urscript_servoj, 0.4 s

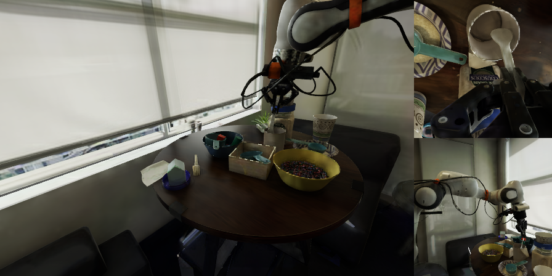R joints -16 13 11 -89 -8 111 67, 667 -94 176, 15 -8 -99, 93 35 12, 11. Camera 373 545 350, 69 -62 -38, -69 -72 -8
servoj([-0.2874, 0.2350, 0.1995, -1.5598, -0.1402, 1.9392, 1.1774])
rq_move(222)

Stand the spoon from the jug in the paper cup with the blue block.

servoj([-0.1543, 0.2173, 0.2085, -1.4201, -0.4224, 1.7209, 1.3251])
rq_move(254)
